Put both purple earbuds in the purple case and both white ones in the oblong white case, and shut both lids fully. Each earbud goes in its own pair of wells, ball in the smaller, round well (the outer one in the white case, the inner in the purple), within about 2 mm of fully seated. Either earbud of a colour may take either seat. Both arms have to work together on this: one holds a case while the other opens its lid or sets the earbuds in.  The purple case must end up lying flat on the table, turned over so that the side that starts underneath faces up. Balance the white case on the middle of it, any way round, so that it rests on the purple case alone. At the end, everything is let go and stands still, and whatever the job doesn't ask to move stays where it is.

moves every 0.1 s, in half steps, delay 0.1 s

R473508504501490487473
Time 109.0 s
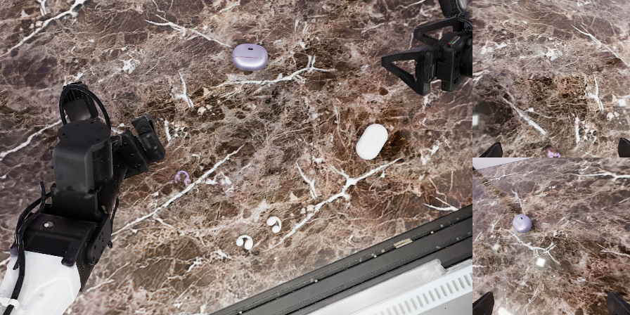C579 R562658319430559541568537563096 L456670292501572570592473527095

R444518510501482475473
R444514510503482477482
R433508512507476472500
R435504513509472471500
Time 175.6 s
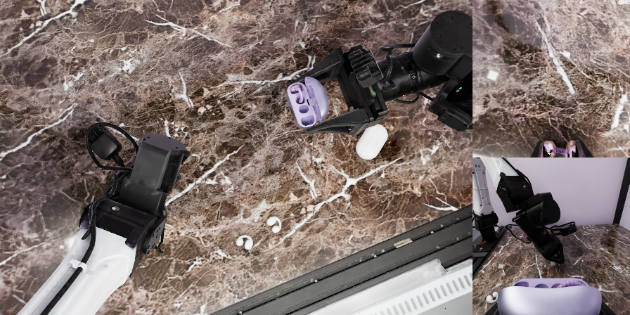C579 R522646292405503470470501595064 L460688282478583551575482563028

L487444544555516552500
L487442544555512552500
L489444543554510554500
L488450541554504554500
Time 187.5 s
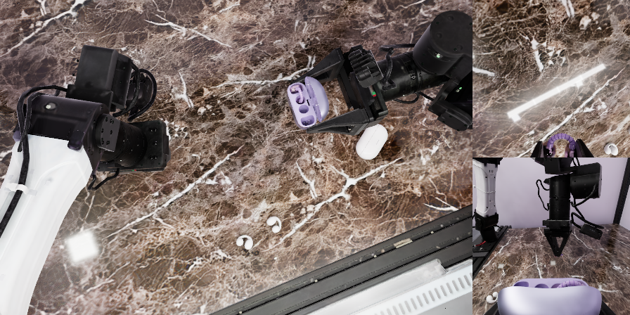C579 R522646292405503470470501595064 L472673281528596506596471500028

L571412528560532468500
L571412528560534468500
L573408529562534469500
L571406528562534469500
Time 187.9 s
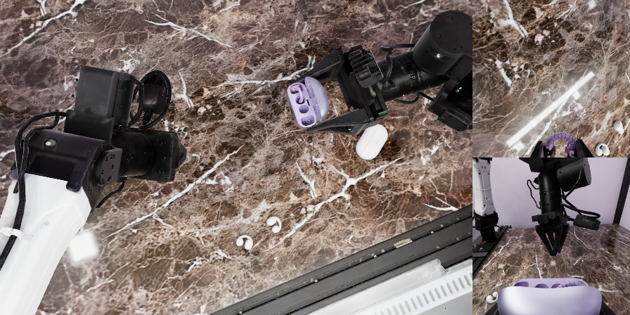C579 R522646292405503470470501595064 L479668281540590520591464481028

L571404526562536469500
L571400526564536469500
L572398524566536470500
L571398522566536470500
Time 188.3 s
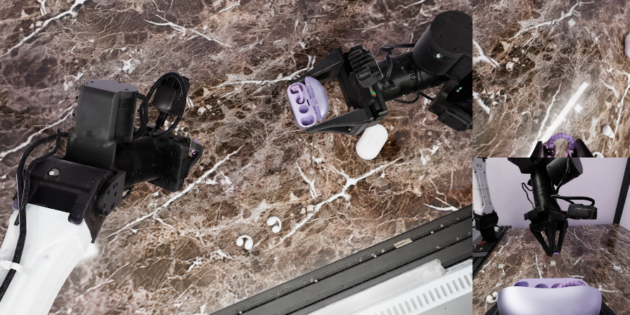C579 R522646292405503470470501595064 L486663282551580531584462461028

L570394519566538470500
L569392521567538471500
L568390518569538472500
L570390515569538473500
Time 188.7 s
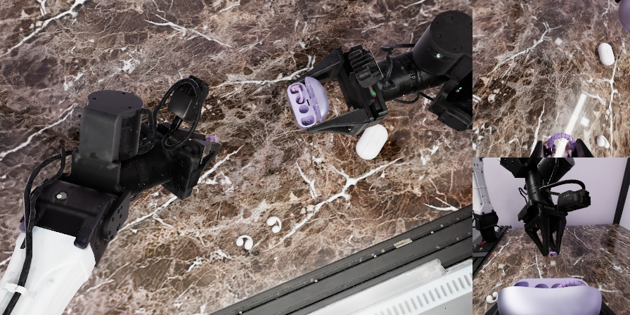C579 R522646292405503470470501595064 L493659283562568539574466442028

L570386513569538473500
L569384510570538474500
L568384508570538474500
L567384505572538475500
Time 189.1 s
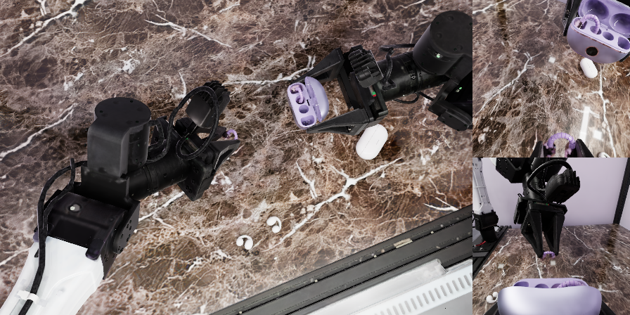C579 R522646292405503470470501595064 L500654284572555543563476426028

L562390507563532477500
L555400507551526479500
L547416506540520481500
L541430505532516485500
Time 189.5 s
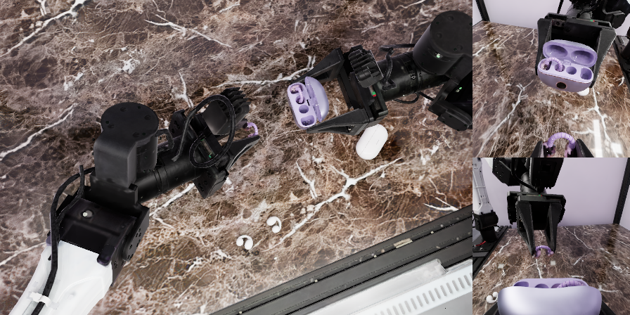C579 R522646292405503470470501595064 L507647285579542545553489416028

L536440506527514487500
L535446505524514488500
L535446505523514490500
L532444506521512489500
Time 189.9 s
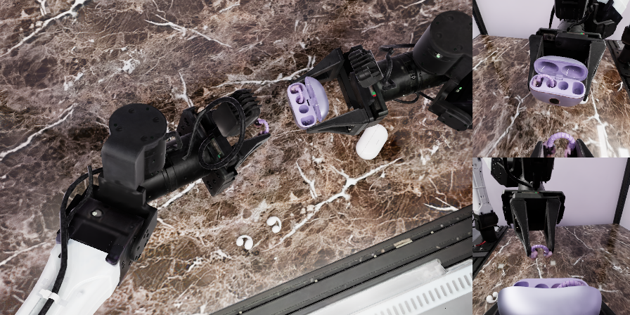C579 R522646292405503470470501595064 L510645285581537544550493414028

L526442504521512489500
L521438506520510488500
L517436507520510488500
L517438507518508488500
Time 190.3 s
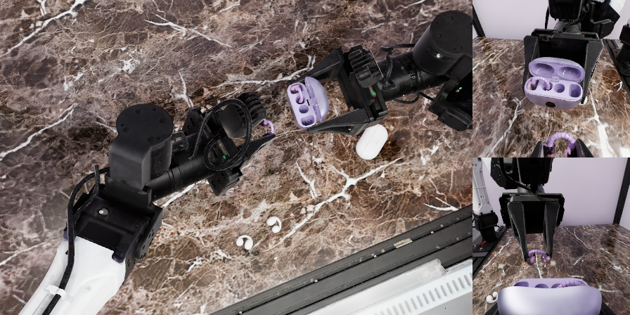C579 R522646292405503470470501595064 L511646285582537544549494413028

L517438507518508488500
L515442506517508490500
L511456504512506492500
L506474500506504496500
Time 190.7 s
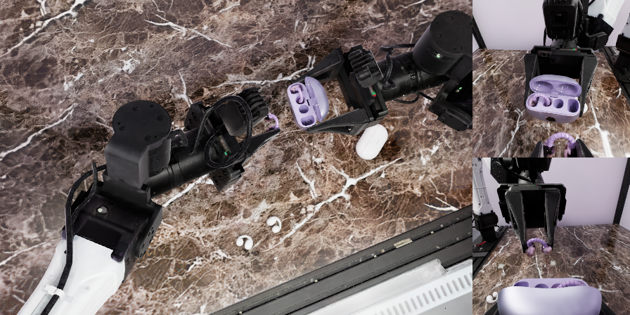C579 R522646292405503470470501595064 L513639286585530543546498411028

L503492497
hold
hold
hold
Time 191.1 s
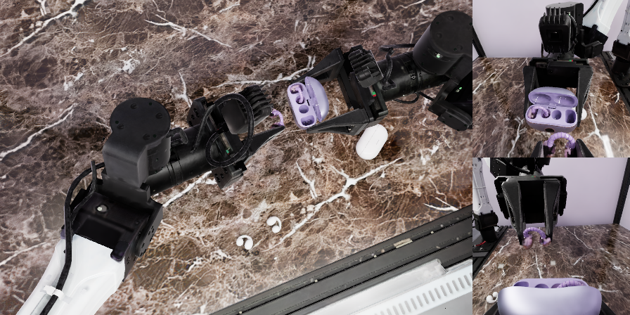C579 R522646292405503470470501595064 L514638286586529542545499411028

hold
L496502499
L498502499
hold
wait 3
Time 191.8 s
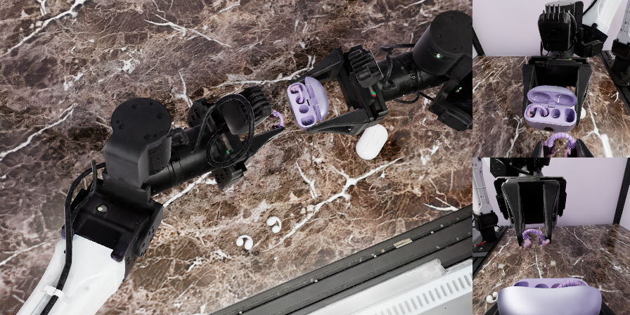C579 R522646292405503470470501595064 L514638286586529542545498411028

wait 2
L497498501
L515494506503498499500
L532492511
L532492511
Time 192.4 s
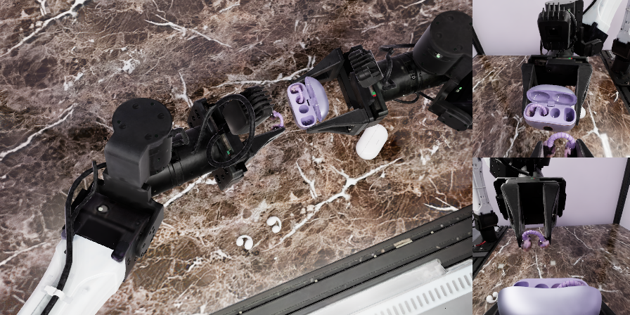C579 R522646292405503470470501595064 L515638286586530542545498411028

L534498518504498500500
L529516524
L530524527
L525524523
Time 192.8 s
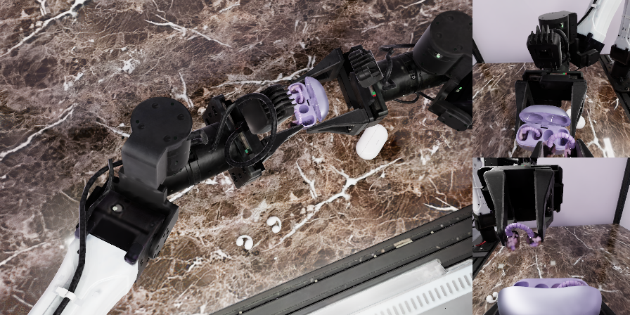C579 R522646292405503470470501595064 L520635286586528542544501410028

L519522518
L514520519
L514522519
L514524519
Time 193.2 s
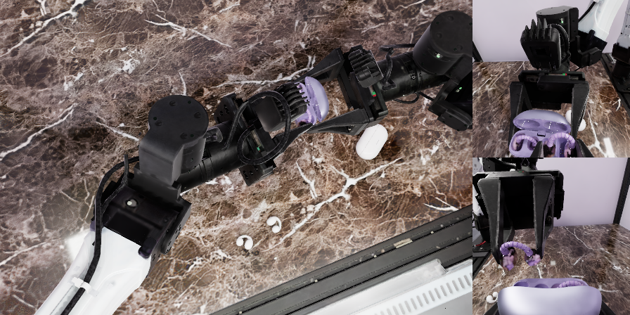C579 R522646292405503470470501595064 L523637287586529542544501410028

L510526517
L509528516
L505524515
L504522512
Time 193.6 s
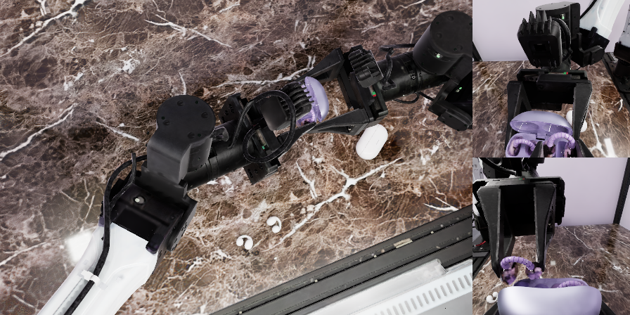C579 R522646292405503470470501595064 L524639288586529543544501410028

L503522510
L503522510
L503524510
L503524510
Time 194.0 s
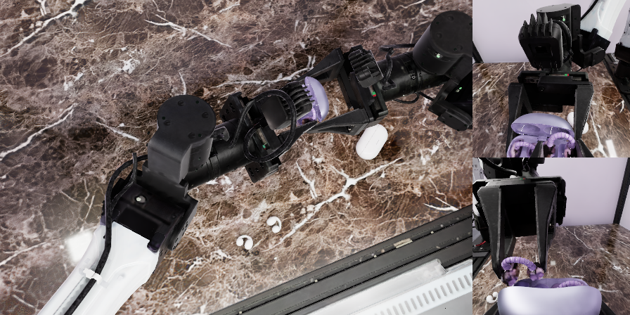C579 R522646292405503470470501595064 L524638288586528543544502410028

L502524507
L500516504
L500508500
L499504497
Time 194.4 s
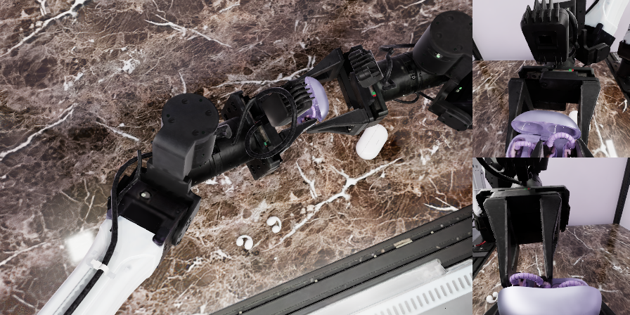C579 R522646292405503470470501595064 L525641290585528543545501411028

L499506497
L497508497
L497508497
L499506497
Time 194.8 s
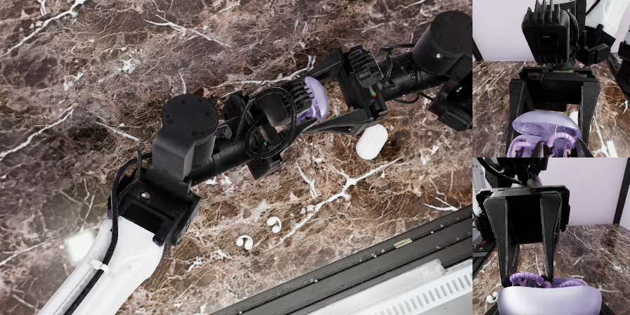C579 R522646292405503470470501595064 L525641290585528544545501411028

hold
hold
hold
L500500500502500501514
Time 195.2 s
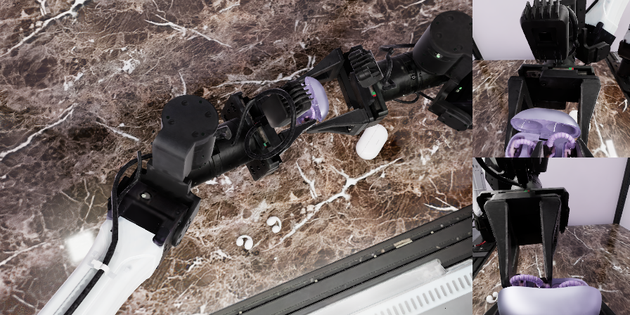C579 R522646292405503470470501595064 L525641289585528544545500411028

L500500500503500499505
hold
L500500500500500500495
hold
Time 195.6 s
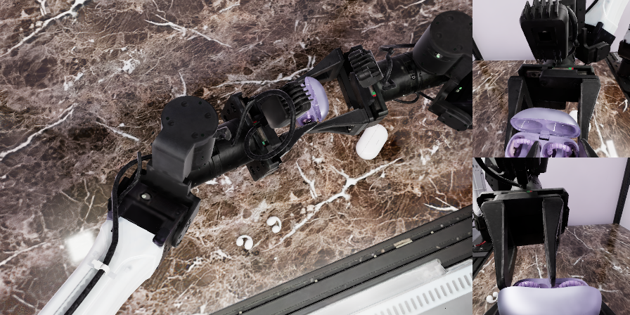C579 R522646292405503470470501595064 L525642289585528544545501411033

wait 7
L498492499
L498484499
L486474499497504507500
L473462498494510515500
L465460497492514520495
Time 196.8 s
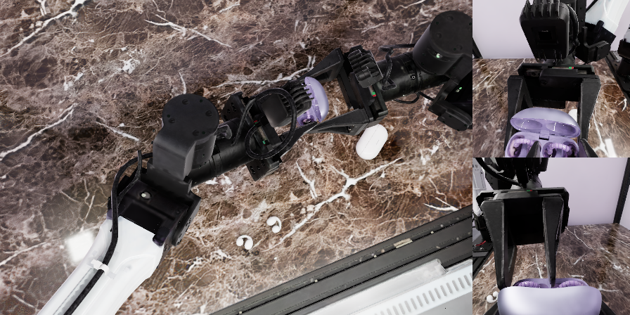C579 R522646292405504470470501595064 L525642289585531543545500411033

L459460495491518522495
L461468491492520520494
L472482483493518517494
L478490480492518516494
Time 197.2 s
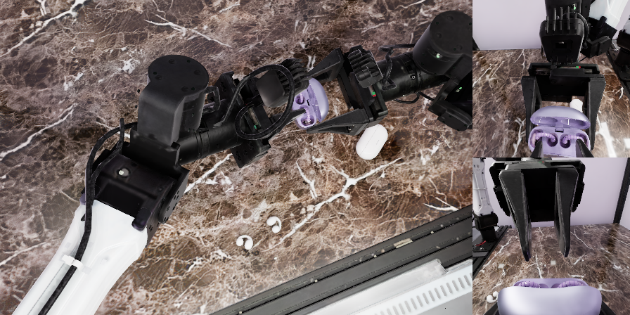C579 R522646292405504470470501595064 L520637292583541538541500409027

L481498484490518515494
L478494491490518515494
L475496499490518515494
L479506494490516513494
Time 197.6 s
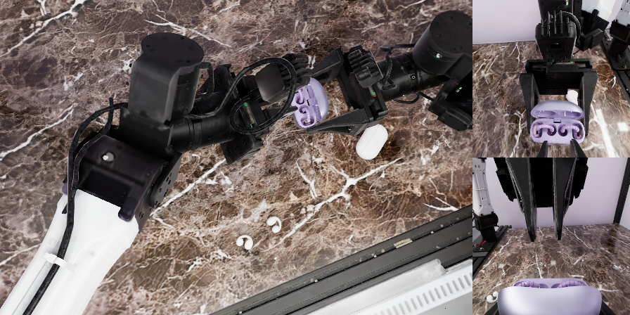C579 R522646292405504470470501595064 L517634291581549531535501406017

L487508490493512508494
L493508486494510504495
L496500490496508499495
L498494495499506497495
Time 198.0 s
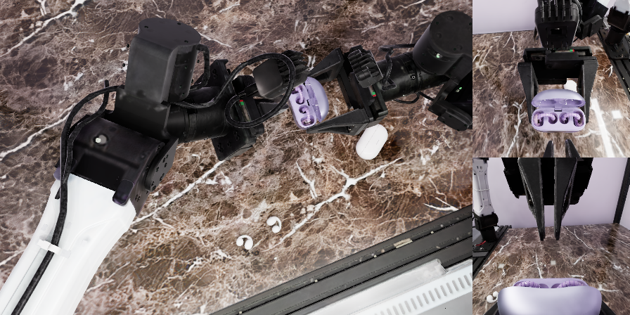C579 R522646292405504470470501595064 L516636290579555527533499406010

L499492497500506496495
L498490499501506496500
L499494502
hold
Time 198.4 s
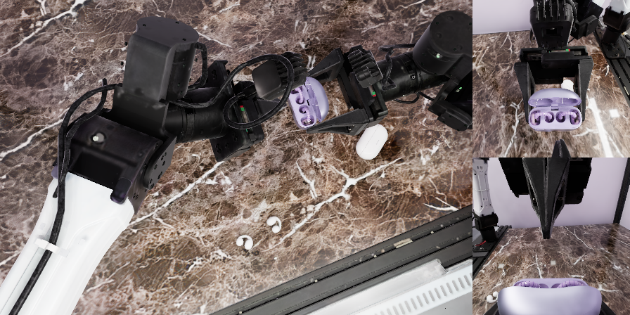C579 R522646292405503470470501595064 L515635290580554525531498405000

hold
hold
hold
hold
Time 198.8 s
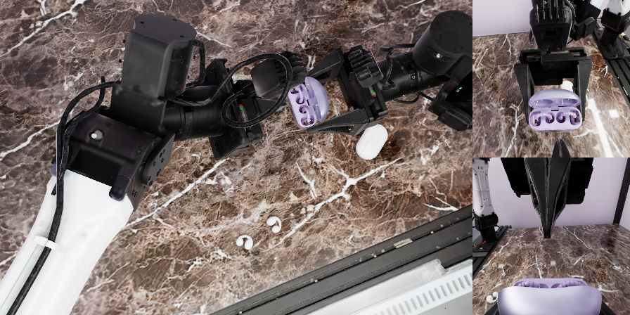C579 R522646292405503470470501595064 L515635290581553524530498405000

L500500500464476488500
L500500500429454478500
L500500500397434468500
L500500500381424464500
L500500500372418460500
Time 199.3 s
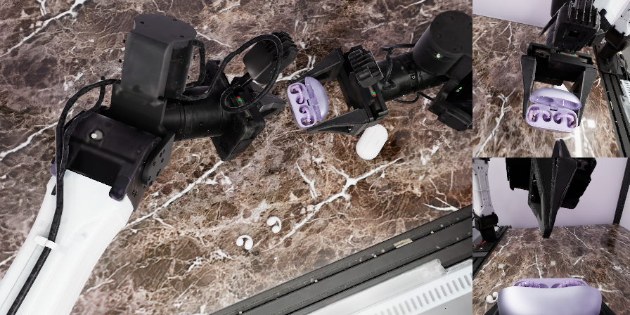C579 R522646292405503470470501595064 L516635290581553524545470416000

L500500500368416459500
L500500500366414458500
L500500500364414457500
L515498506394430484500
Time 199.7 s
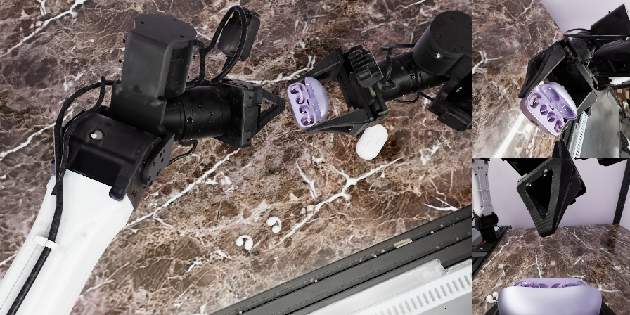C579 R522646292405503470470501595064 L516635290581553523558425469000

L530496512424448508500
L543494517448466533500
L546510509459476548500
L543530500465482544500
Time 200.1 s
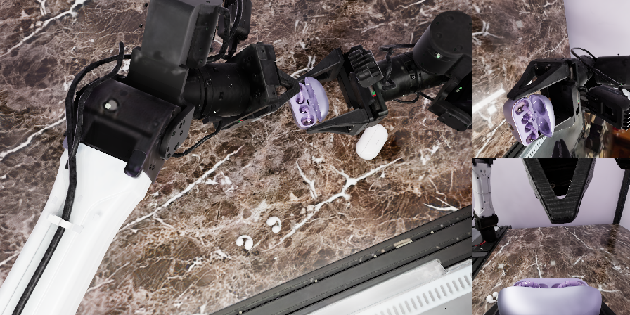C579 R522646292405503470470501595064 L522629295577559522559420508000

L538546498473484535500
L526556495477486525500
L526546500486488520500
L522536504492490514500
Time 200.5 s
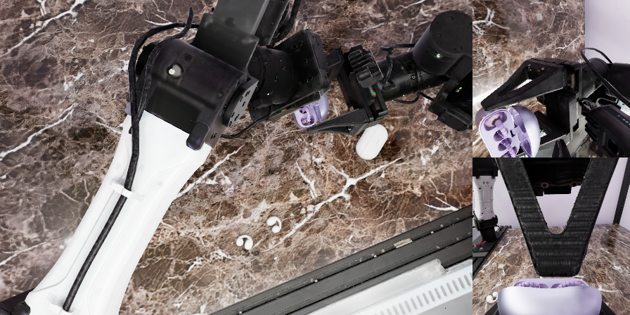C579 R522646292405503470470501595064 L530633296569571517568429518000

L517534505496490511500
L506536500496490509500
L502536501499492508500
L497536501502492507500
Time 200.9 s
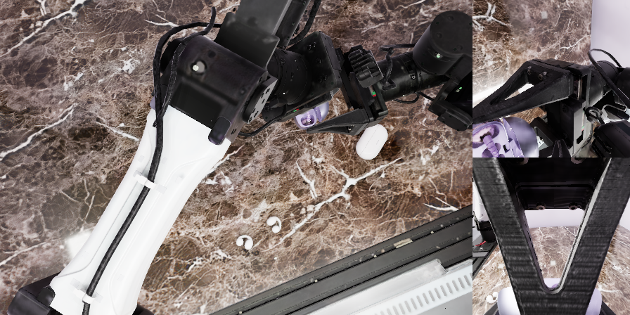C579 R522646292405503470470501595064 L533637296566573516570432522000

L496516500505494504500
L488498497507494505500
R499496502 L480494492504494506500
R499496502 L480496490504494506500
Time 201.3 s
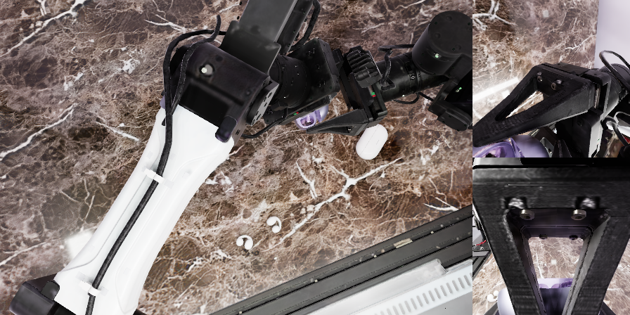C579 R522647291405504470470502595064 L533641297567573516570432522000

R499496502 L477494489503494508500
R499496502 L471494486502494507500
R499496502 L468496487501494509500
L468498487501494509500
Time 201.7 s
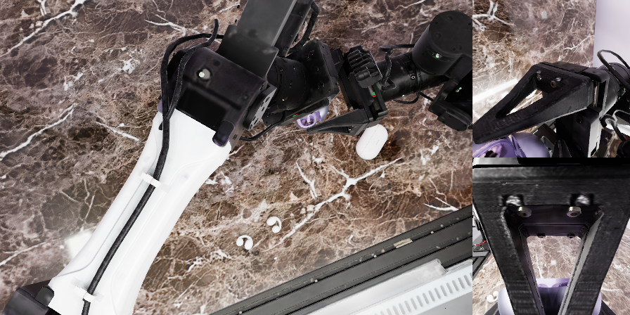C579 R522647291405504470470502595064 L533640296567572517569431521000

L470498488499494508500
L474502490499494508500
L476502490499494508500
L478502491499494508500
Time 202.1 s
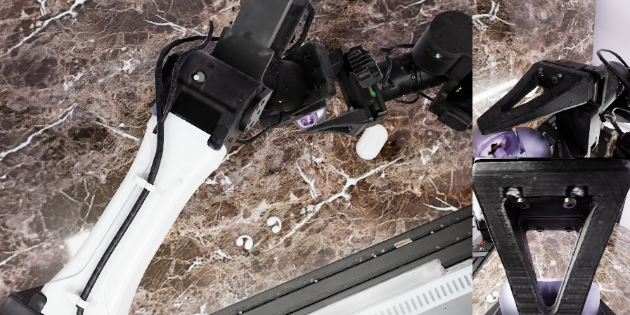C579 R522646291405504470470501595064 L532640296567572517569431521000

L478502491499494508500
L477502493499494508500
L483504495499496508500
L488508497497498507500
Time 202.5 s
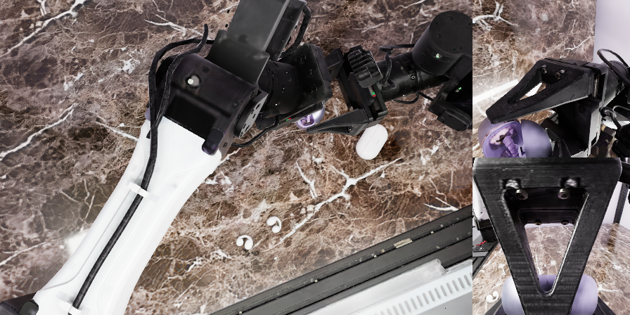C579 R522646292405504470470501595064 L530639295566573518569431521000

L496510500
L497508501
L502502505
L507496509
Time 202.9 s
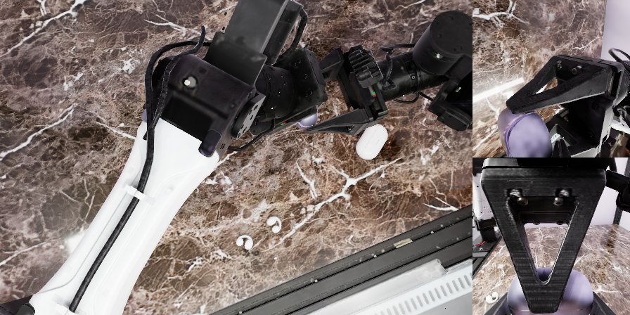C579 R522646292405503470470500595064 L528641293563576517572435525000

L511494511506502496500
L511496511506502496500
L511500511504500495500
L509500510
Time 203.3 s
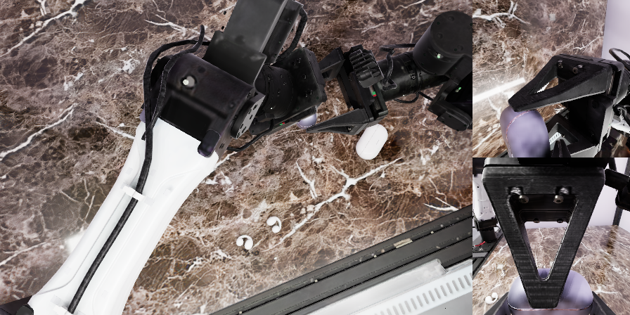C579 R522646292405503470470500595064 L528640294563576517572435524000

L510500508
L507500503
L504502500
L501506496
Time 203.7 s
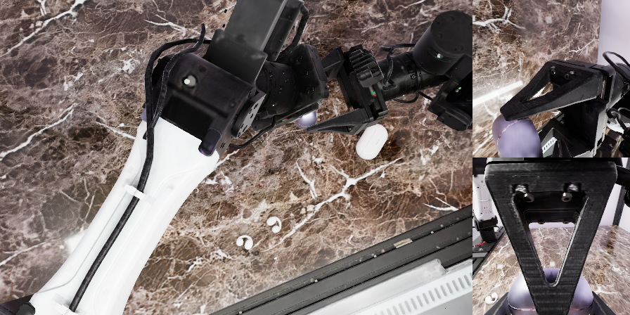C579 R522646292405503470470500595064 L529639295564574520571433522000

R501504498 L500508494
L500506494
L500500494
L501496496
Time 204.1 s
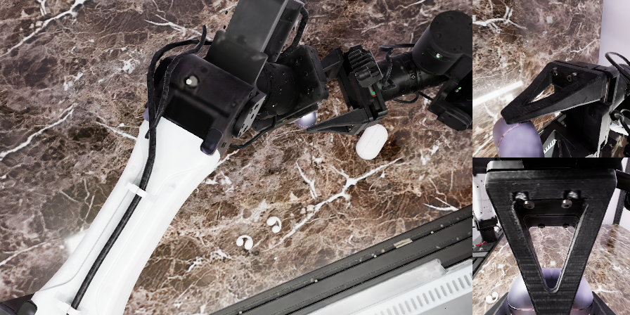C579 R522646292405503470470501595064 L529640295564575519571433522000

L501496496
L501496496
L501496496
L501496496
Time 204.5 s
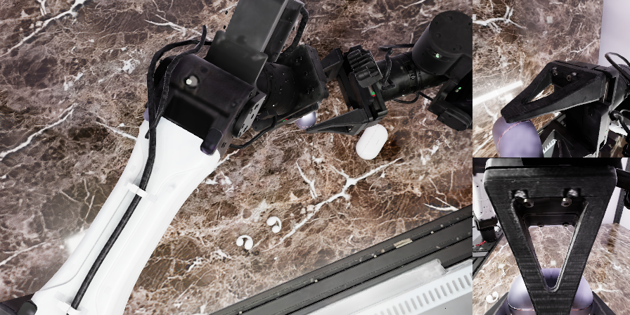C579 R522646292405503470470501595064 L529640295564575519571433523000

L494496493
L488494493
L482494491
L476490490
L471482491
R500496500 L468482489
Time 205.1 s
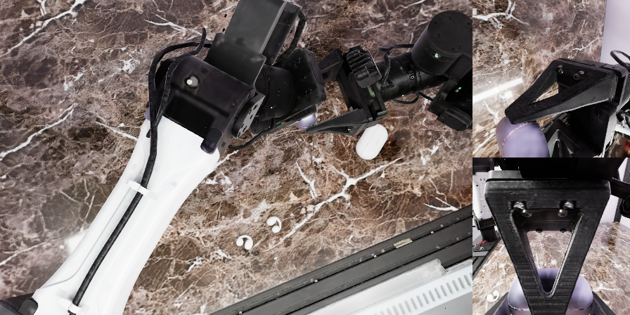C579 R522647292405504470470502595064 L529642294564575517571433524000

R500494500 L463482490
R500494500 L462488492
R502494501 L461492491
R500494500 L459494490504500506500
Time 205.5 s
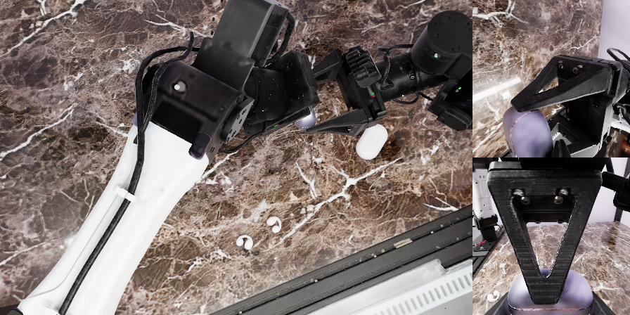C579 R522647292405504470470502595064 L527641294566573517569432523000

R500494500 L452496490502500507500
R500494500 L447500488501498509500
R500494500 L449506488505498493500
R500494500 L453512488508498480500
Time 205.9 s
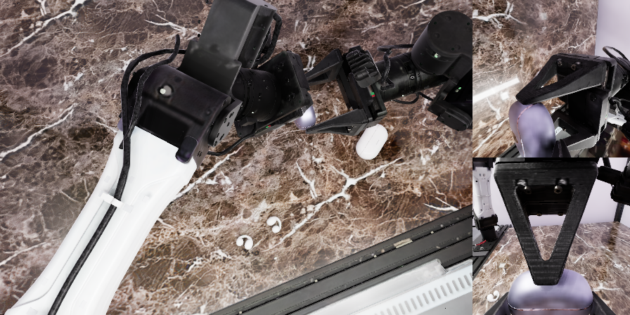C579 R522647292405504470470502595064 L524639293568571518568430521000

R500494500 L459516490513498468500
R500494500 L472516500514498458500
L496492511525500448540
R502506501 L507460516532502440540
